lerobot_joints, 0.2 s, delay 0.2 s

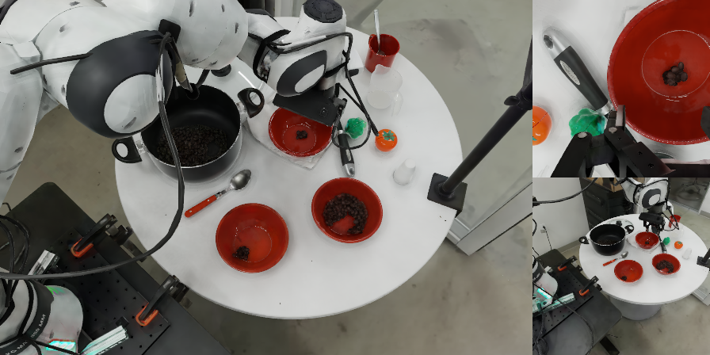R joints -2 52 -5 -88 5 144 -22, 713 -83 103, 7 -2 -100, -23 97 -4, 70. Camera 181 -385 950, 35 30 -89, 65 -76 0
{"j1.pos": -2.2, "j2.pos": 52.1, "j3.pos": -5.0, "j4.pos": -87.8, "j5.pos": 5.3, "j6.pos": 144.5, "j7.pos": -22.0, "grip.pos": 80}

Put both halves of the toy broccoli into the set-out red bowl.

{"j1.pos": -5.5, "j2.pos": 56.3, "j3.pos": -4.8, "j4.pos": -79.1, "j5.pos": 5.4, "j6.pos": 143.5, "j7.pos": -24.9, "grip.pos": 79}
